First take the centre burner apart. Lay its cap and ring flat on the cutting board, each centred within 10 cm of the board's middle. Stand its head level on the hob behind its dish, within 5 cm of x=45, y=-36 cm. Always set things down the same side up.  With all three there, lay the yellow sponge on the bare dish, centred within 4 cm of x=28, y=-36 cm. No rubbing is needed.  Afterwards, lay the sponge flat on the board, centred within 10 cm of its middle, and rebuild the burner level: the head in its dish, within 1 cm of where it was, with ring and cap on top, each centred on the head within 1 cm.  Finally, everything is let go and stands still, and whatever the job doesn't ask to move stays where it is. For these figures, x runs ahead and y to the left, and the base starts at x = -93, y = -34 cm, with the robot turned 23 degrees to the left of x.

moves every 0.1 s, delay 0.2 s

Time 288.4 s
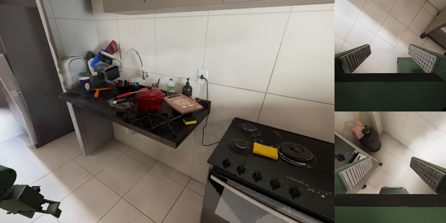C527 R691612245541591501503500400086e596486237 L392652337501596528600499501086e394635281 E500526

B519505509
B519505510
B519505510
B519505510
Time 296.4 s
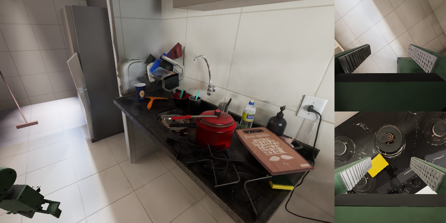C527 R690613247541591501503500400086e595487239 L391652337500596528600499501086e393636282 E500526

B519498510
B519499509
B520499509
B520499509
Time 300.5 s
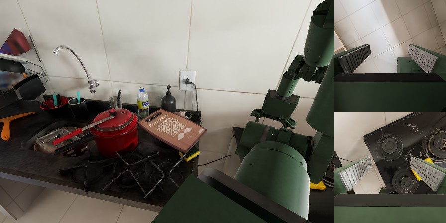C532 R614612388525591533580500440086e562486308 L358651210478596518561499579086e402635177 E446531

E490500
hold
hold
R509502502498504501481
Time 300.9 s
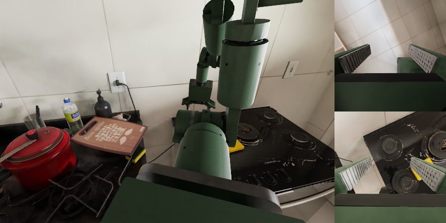C531 R536609423509591540597500478086e520483330 L373648157473596508524499597086e427632145 E424531

R518504504497507501481
R529506506495511501486
R537507507494515502500
R549510509493519504500
R556512511491521505500
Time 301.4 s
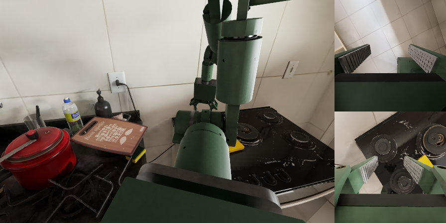C531 R546611425512594533594500465064e520483339 L373648157473596508524499597086e427632145 E424531

R560512512491523505500
R561513512491523506500
R561513512492523507500
R563513512493524508500
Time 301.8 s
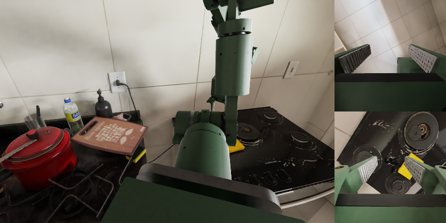C531 R570615430513598516577501436065e527488362 L373648157473596508524499597086e427632145 E424531

R557516511494522508500
R554520511494520507500
R536527507496513505500
R519533503498507503500
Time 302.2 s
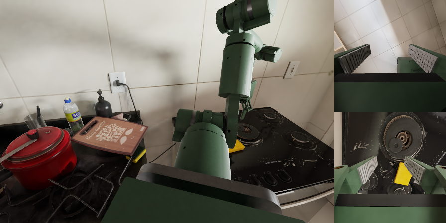C531 R596621435504600503550501413065e543502383 L373648157473596508524499597086e427632145 E424531

R508526501499504501500
R502519500
R499510500
R499503500
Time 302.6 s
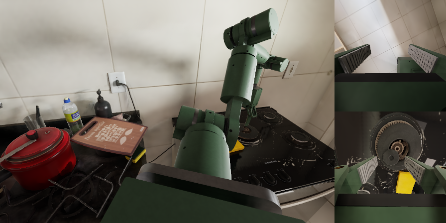C531 R604632437500600500541500409065e553513391 L373648157473596508524499597086e427632145 E424531

hold
hold
R500505499500499501500
R500509499
R500513499
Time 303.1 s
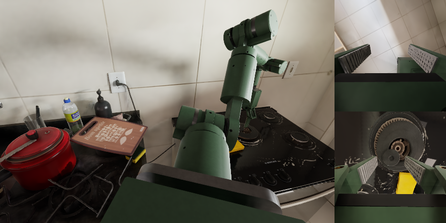C531 R603634436500600500541500409065e553514391 L373648157473596508524499597086e427632145 E424531

R500516499
R499512500
R499509500
R500504500
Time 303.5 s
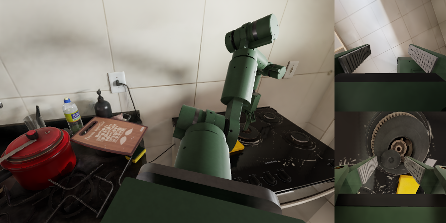C531 R604639436500600500541500409065e555516392 L373648157473596508524499597086e427632145 E424531

hold
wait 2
R500501500501500500494
R500501500501500500494
R499500500500500500494
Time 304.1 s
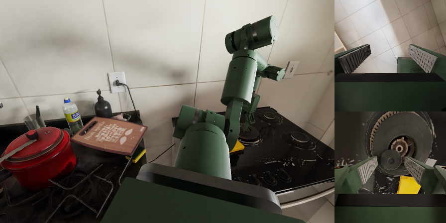C531 R604641436500600500541500409065e555517392 L373648157473596508524499597086e427632145 E424531

R500500500500500500487
R500500500500500500487
R500501500500500500487
R499500500500499500487
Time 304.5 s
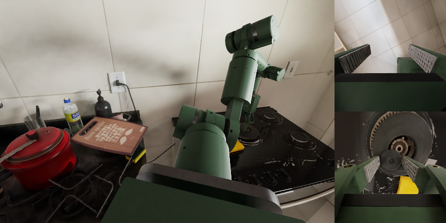C531 R604641436499600500541501409053e555517392 L373648157473596508524499597086e427632145 E424531

R499498499500499500494
R500500500500500500494 B500500500
R500500500500500500494
R500501500500500500504
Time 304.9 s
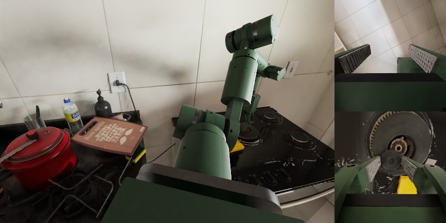C531 R603640436499600500542500409051e555516392 L373648157473596508524499597086e427632145 E424531

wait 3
R500491500500497500500
R500481500500495500500
R499470500501493500500
R498461500501490499500
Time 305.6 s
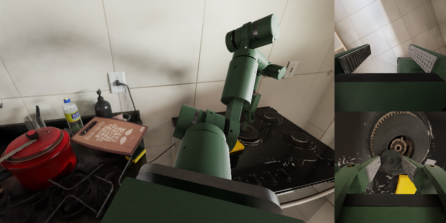C531 R603638436499600500544500410051e554515391 L373648157473596508524499597086e427632145 E424531

R482456500500485499500
R467455499500482500500
R452467497501482499500
R440481496501483499500
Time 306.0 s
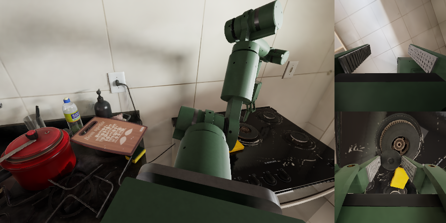C531 R597621435499600500561501420051e549506385 L373648157473596508524499597086e427632145 E424531

R433485495500483500500
R436487495501483500500
R436487495501483499500
R434487495500483499500
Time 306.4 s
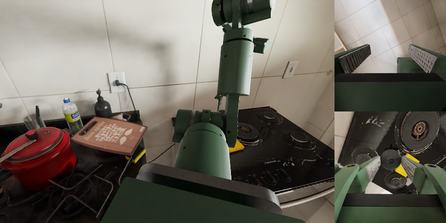C531 R571612434500600501579501439051e535495375 L373648157473596508524499597086e427632145 E424531

R436488495500484500500
R436488494501483500500
R435489492501483499500
R434490491500483499500
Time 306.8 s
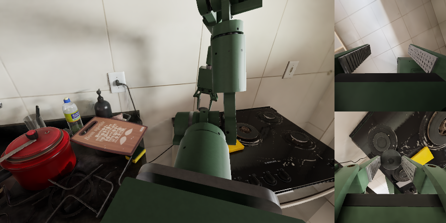C531 R546608432500600502591501458051e523489366 L373648157473596508524499597086e427632145 E424531

R436491490500483500500
R436492489501483500500
R436494486501483500500
R435495484501483499500
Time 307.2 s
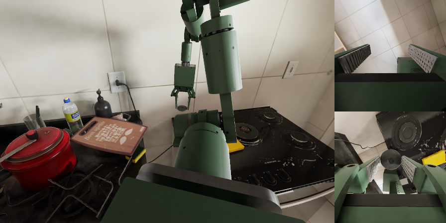C531 R513603428499600502599501487052e510487356 L373648157473596508524499597086e427632145 E424531

R436496482501483499500
R437498479500483500500
R439500476500484500500
R439501475501483499500
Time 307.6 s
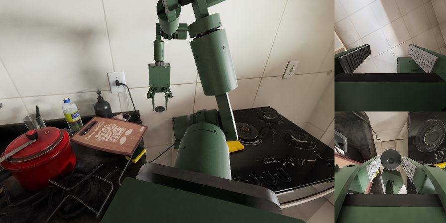C531 R485601421499600503599501513052e499487349 L373648157473596508524499597086e427632145 E424531

R443501476501484499500
R447502477500486500500
R458507481500489500500
R469512486500491500500
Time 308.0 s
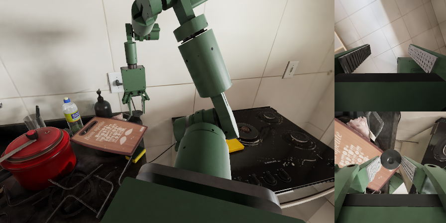C531 R458601410498600504593500537052e490489343 L373648157473596508524499597086e427632145 E424531

R482515492500495500500
R495516498
R499509499
R500502499
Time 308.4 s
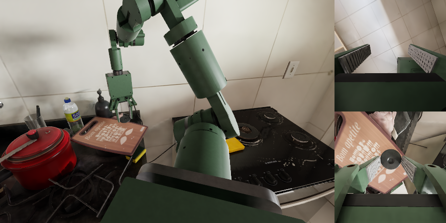C531 R447606405498600504588500547052e485492342 L373648157473596508524499597086e427632145 E424531

hold
hold
R501500497500499499500
R502500493
R502507493501498500500
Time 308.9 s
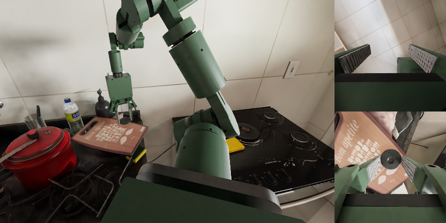C531 R447607405498600504588500547052e484492342 L373648157473596508524499597086e427632145 E424531

R502513495
R501514497
R500514499
R500511499
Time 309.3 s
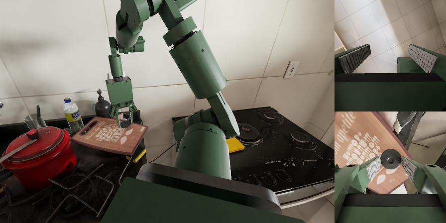C531 R448611403498600505587499549052e484492340 L373648157473596508524499597086e427632145 E424531

R500508499
R500504500
hold
hold
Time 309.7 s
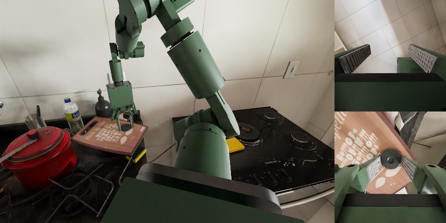C531 R448615402498600505587499549052e483493341 L373648157473596508524499597086e427632145 E424531

hold
R501500500500500499514
R501500500500500499511
R500491500500500500508
R500482500
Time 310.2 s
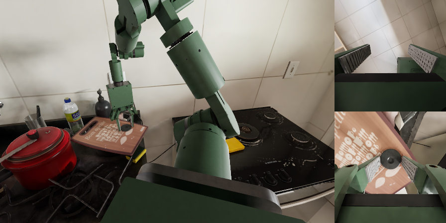C531 R448615402499600504587499549057e483493341 L373648157473596508524499597086e427632145 E424531

R505472503500503500500
R510465506500505500500
R529477515500512500500
R548490523500519500500
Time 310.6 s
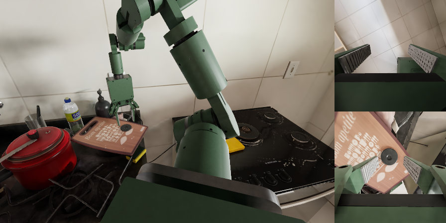C531 R450606403499600504589499546061e486491340 L373648157473596508524499597086e427632145 E424531

R556495526500522501500
R557497526499523501500
R558499524499523500500
R559500523500523500500
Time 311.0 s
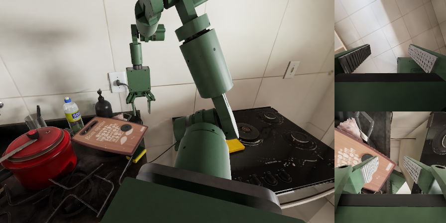C531 R467601411499600504597500524061e492488341 L373648157473596508524499597086e427632145 E424531

R561501519500523500500
R562503516499524500500
R561504512499524500500
R564505509500524500500
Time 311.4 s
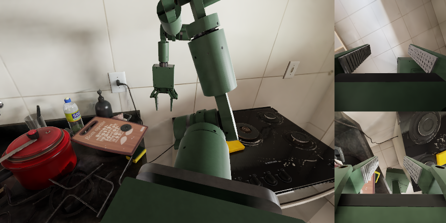C531 R497602422501600503599500483061e500487349 L373648157473596508524499597086e427632145 E424531

R564507506500524501500
R564508503499524501500
R564508501499524500500
R564508499499524500500
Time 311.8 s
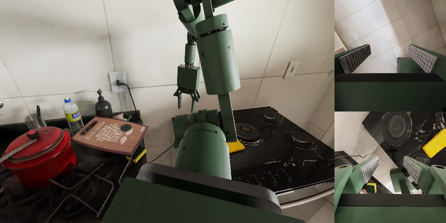C531 R525605425501600503586501449061e508487356 L373648157473596508524499597086e427632145 E424531

R562509497499523500500
R562510496500523500500
R563510495500523500500
R562510495499523501500
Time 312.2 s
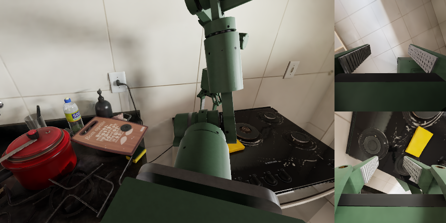C531 R553609424501600501562500422061e517489365 L373648157473596508524499597086e427632145 E424531

R563511495499523501500
R563511495500523500500
R564511494500524500500
R562511494499523501500
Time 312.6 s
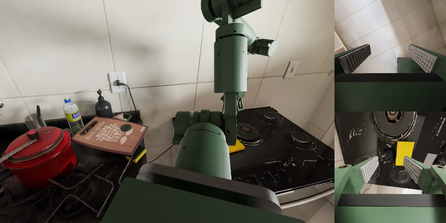C531 R580613422501600500531500405061e531494375 L373648157473596508524499597086e427632145 E424531

R552521496499519501500
R543532497500516500500
R526535497500509500500
R508535498500503500500
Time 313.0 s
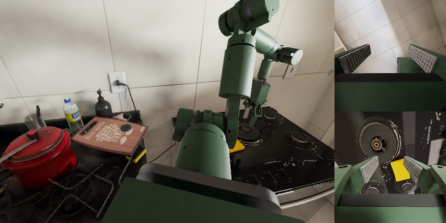C531 R605621420500600500499500400061e546503383 L373648157473596508524499597086e427632145 E424531

R501527499
R499518500
R500508500
hold
